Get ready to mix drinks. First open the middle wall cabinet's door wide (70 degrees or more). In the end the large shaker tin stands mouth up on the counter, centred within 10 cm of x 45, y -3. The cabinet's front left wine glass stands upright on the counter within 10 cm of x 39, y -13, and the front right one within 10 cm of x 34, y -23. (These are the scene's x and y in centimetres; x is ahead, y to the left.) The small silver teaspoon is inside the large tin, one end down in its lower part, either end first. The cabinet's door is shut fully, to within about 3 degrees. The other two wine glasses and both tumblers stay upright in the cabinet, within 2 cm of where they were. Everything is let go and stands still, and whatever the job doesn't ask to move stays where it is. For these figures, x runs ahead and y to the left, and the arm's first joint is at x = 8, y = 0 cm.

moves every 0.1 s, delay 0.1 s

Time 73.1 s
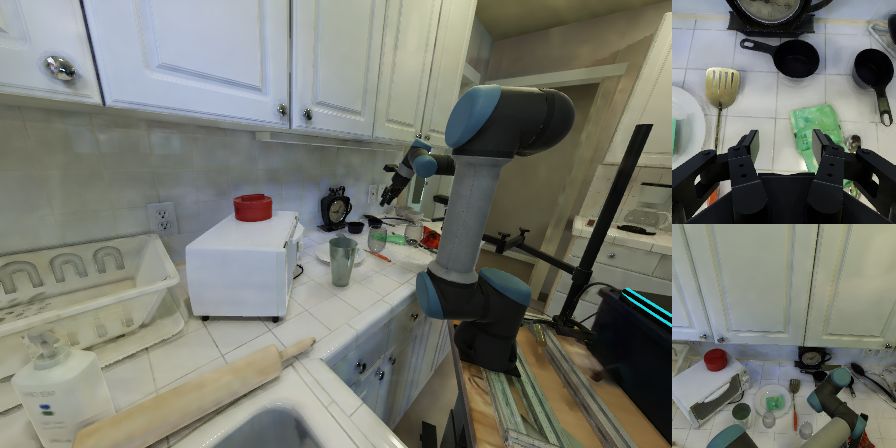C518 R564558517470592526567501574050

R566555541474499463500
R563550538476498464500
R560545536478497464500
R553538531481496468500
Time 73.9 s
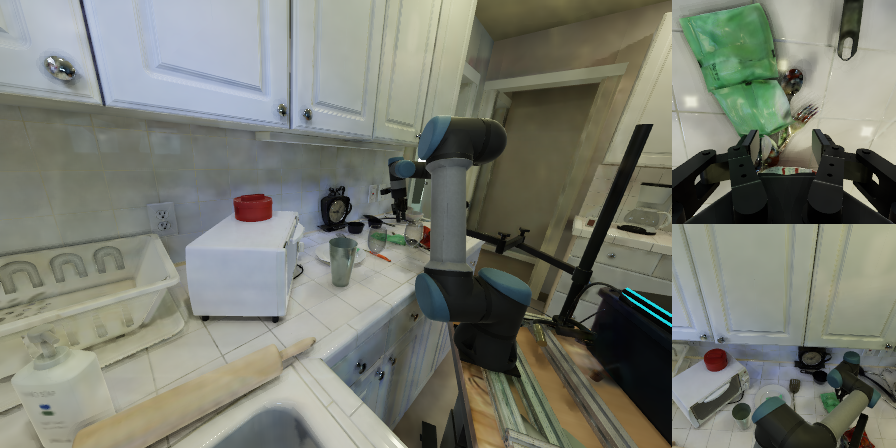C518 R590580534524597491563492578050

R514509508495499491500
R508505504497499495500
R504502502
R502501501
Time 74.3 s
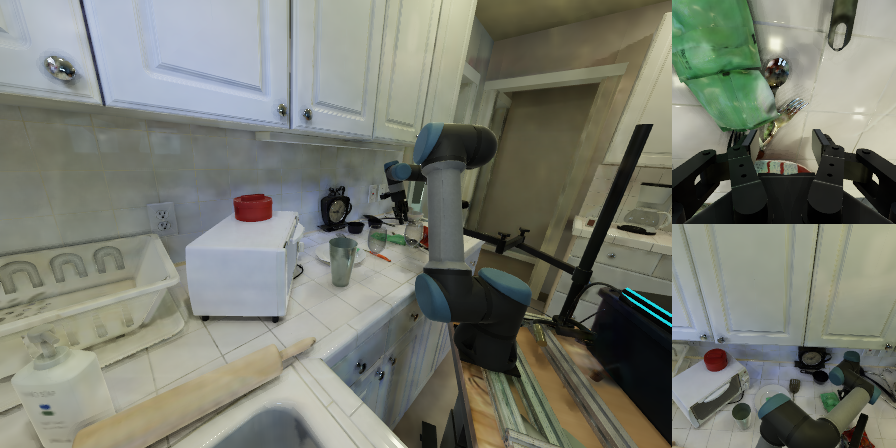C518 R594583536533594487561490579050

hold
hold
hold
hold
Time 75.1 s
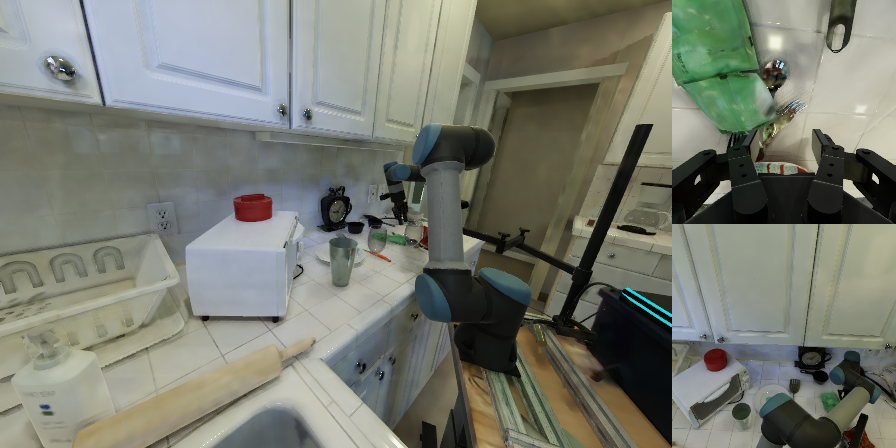C518 R594584537532594485563491577044

R478530516497525507500
R478530516497525507500
R482526514497522506500
R485522512498518505500
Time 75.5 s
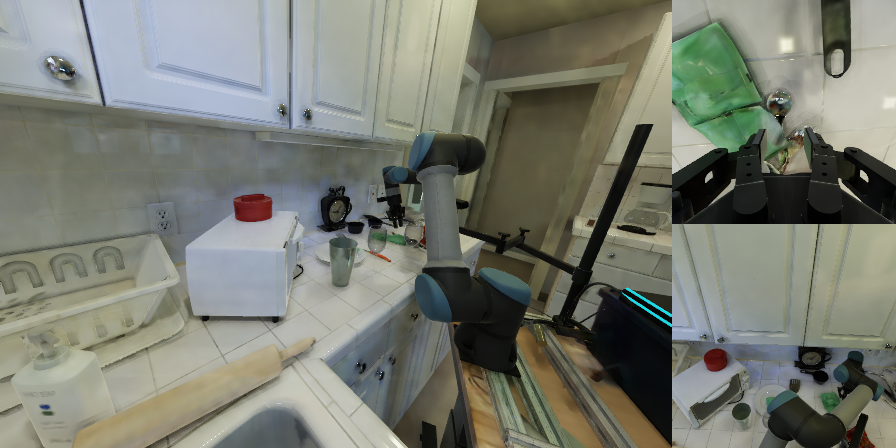C518 R589591541523595478577496563036

R490515508499513504500
R494509505499508502500
R498505503500505501500
R500502501
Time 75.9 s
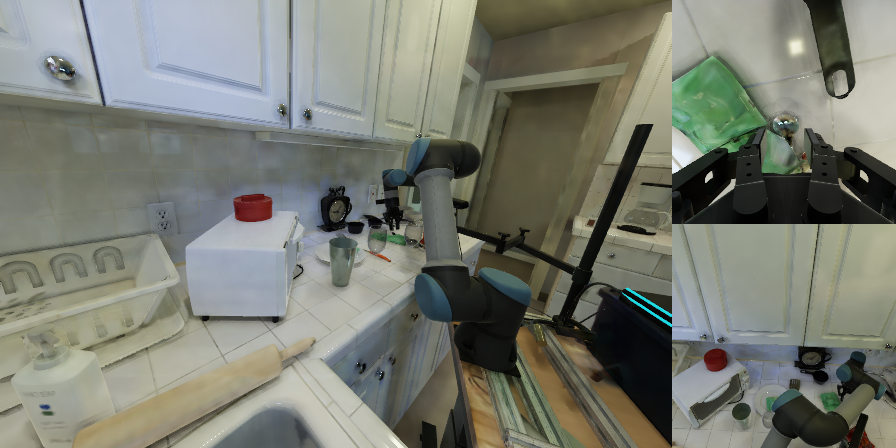C518 R585595543517595474584499554036

hold
hold
hold
hold
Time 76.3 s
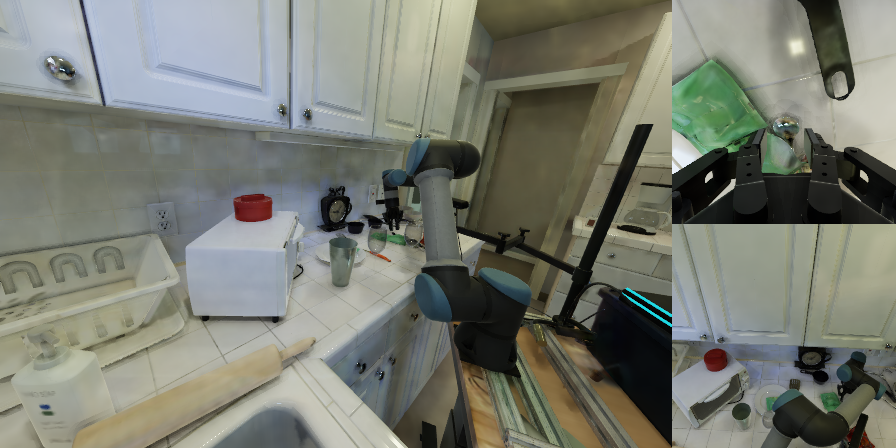C518 R585595543517595474585499553036

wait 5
R499501500
R499502500499499500500
R499503500
R499503500
R499504501498500499500
R499504501
R499504501
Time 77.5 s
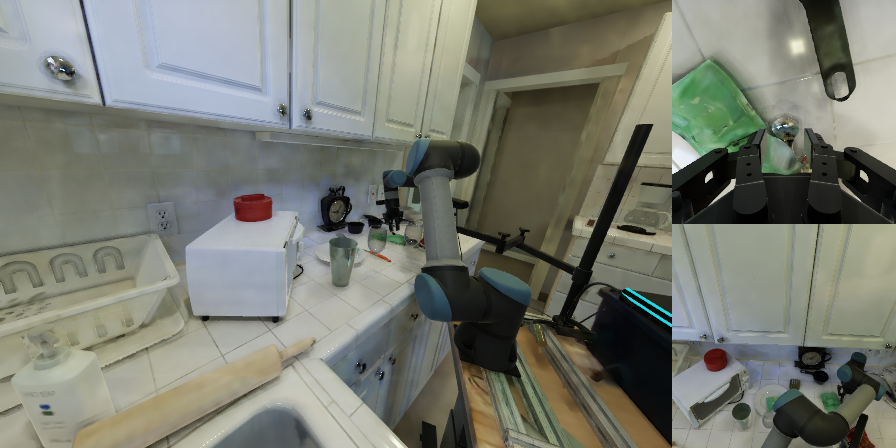C518 R586596543517595473585500552036

R499504501
R499504501
R499504501499499499500
R499504501
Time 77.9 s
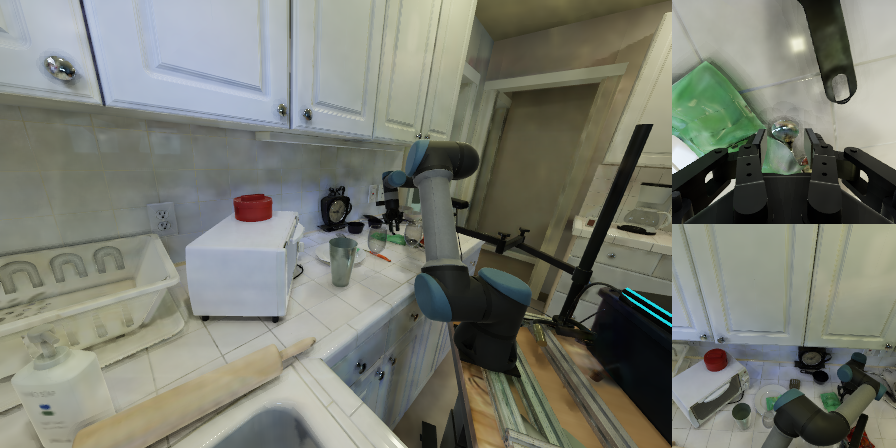C518 R586597543517594472585500552036

R499504501
R499504500
R499504500
R498504501
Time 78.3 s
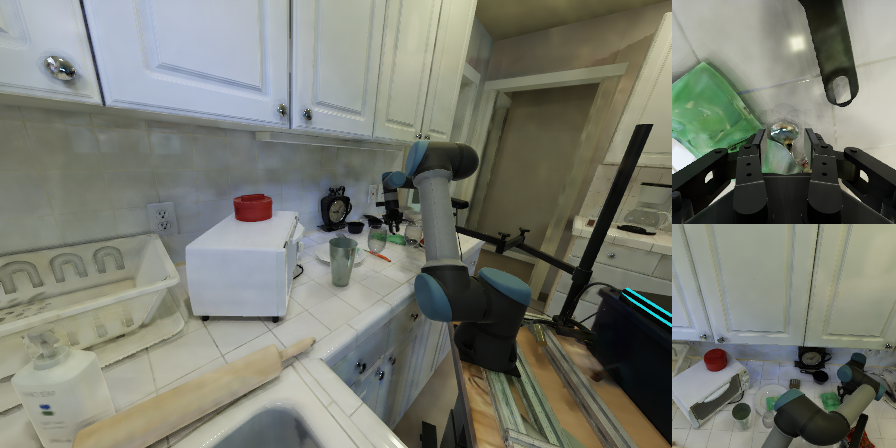C518 R586598543517594472585500552036

R498505500
R498506500
R499506500
R499506500
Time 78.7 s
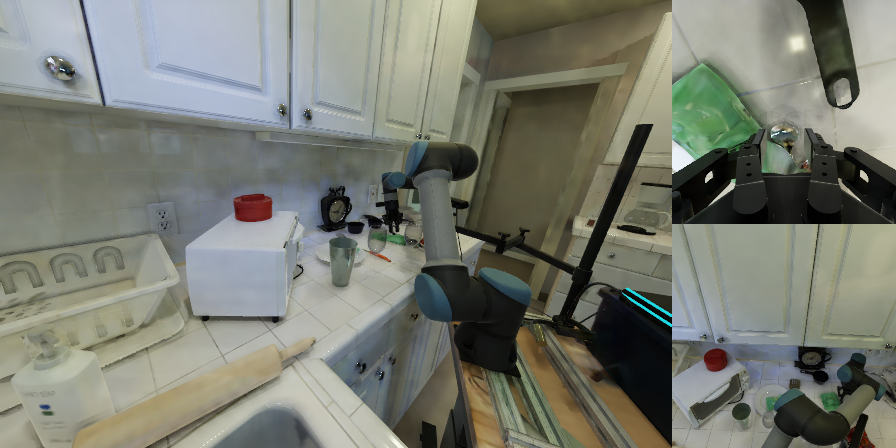C518 R586599543518594472585500552036

R499506499
R499506499
R499506499
R500506499
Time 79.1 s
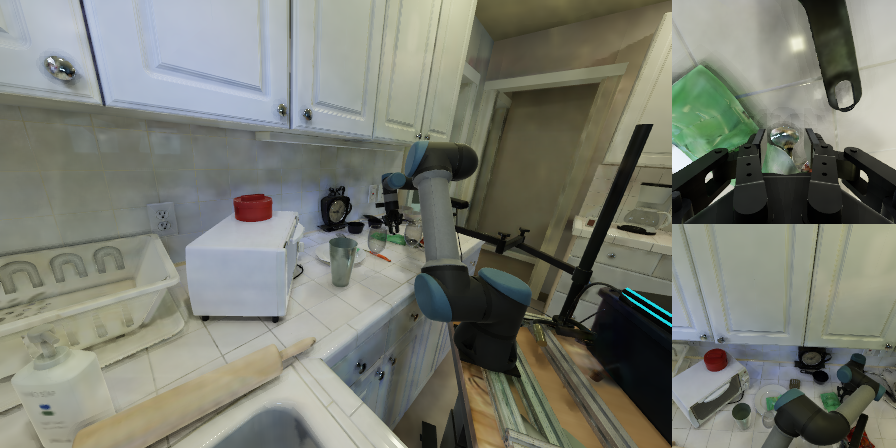C518 R586600543518594472585500552036

R500506498
R501505498
R501505498
R501504498
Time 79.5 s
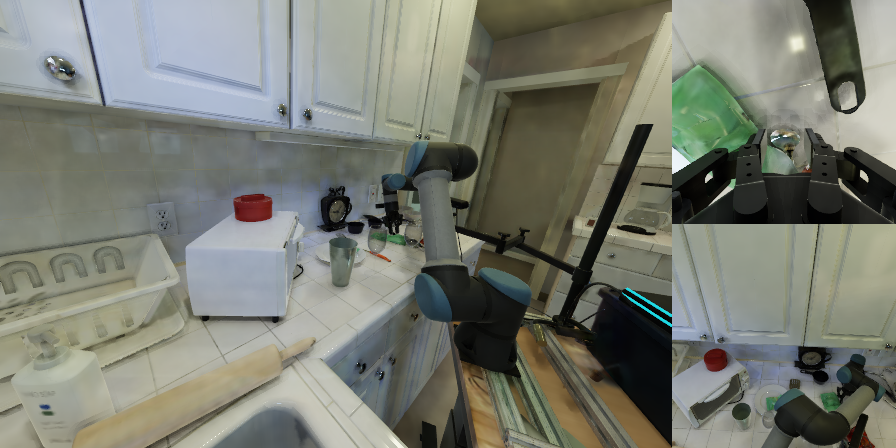C518 R586601543518594472585500553036

R502503498
R502502498
R502501498
hold
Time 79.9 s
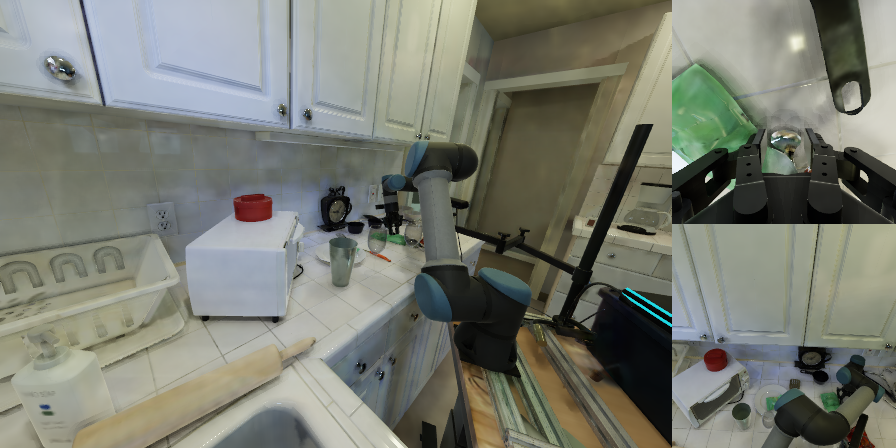C518 R586602542518594471585500553036

hold
hold
hold
hold
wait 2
